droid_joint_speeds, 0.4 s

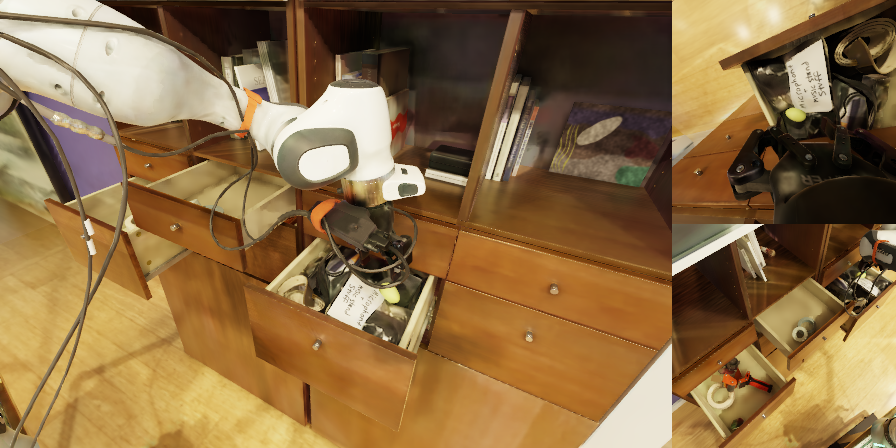R joints -17 21 -21 -98 7 129 -25, 568 -414 -91, 13 -15 -98, 25 96 -12, 73. Camera 101 -595 320, 72 44 -53, 53 -85 2

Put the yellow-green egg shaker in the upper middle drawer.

[-0.01, 0.08, 0.00, 0.06, 0.02, 0.03, 0.00, 0.17]
